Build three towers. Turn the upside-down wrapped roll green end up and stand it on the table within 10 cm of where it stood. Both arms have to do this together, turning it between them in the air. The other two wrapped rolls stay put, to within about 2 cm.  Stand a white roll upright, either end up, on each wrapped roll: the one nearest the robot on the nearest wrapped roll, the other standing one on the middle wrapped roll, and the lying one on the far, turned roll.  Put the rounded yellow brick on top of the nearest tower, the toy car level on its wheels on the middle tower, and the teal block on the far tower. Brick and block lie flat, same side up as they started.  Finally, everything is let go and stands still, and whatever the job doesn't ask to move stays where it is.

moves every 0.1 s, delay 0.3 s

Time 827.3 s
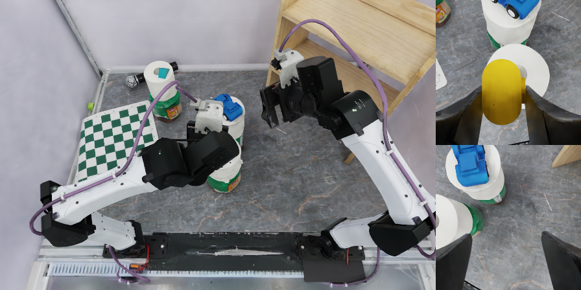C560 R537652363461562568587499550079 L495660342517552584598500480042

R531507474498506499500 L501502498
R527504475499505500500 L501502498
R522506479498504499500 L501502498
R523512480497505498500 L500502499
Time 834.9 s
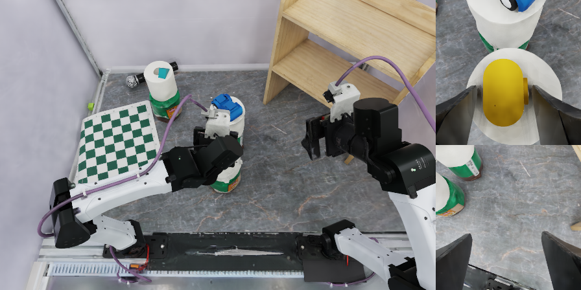C560 R560654343472560575593498536079 L499678350517552584598500480061

L500498500500500500505
L500498500500500500505
hold
hold
hold
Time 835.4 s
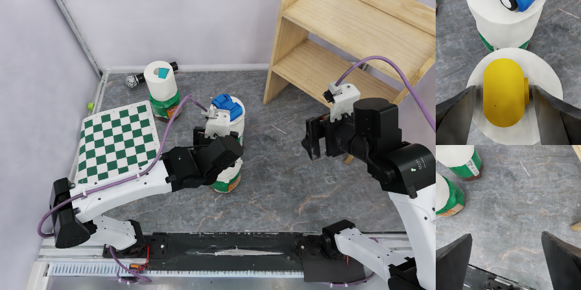C560 R560654343472560575593498536079 L499678350517552584598500480064

hold
L500494500500500500506
L500490500500500500506
L501480501500500500509
L501473501500500500506
L498468501500500500508
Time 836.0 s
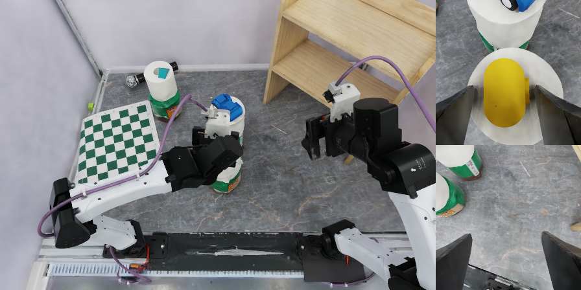C560 R560654343472560575593498536079 L499678350516552584598500480069

L494468502499500501505
L480471504497501502505
L470473507496502503500
L461482508495503503505
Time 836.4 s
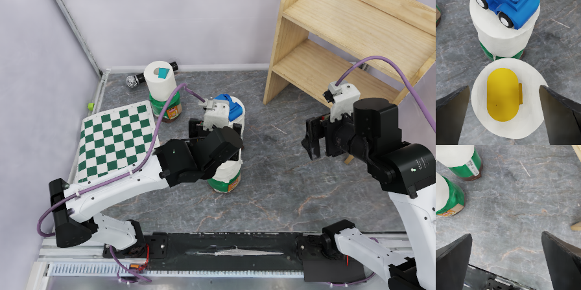C560 R560654343472560575593498536079 L499666351518550585598497481080

L456485506496505501500
L459486503497506499500
L460490501498507499500
L463499500498508500500
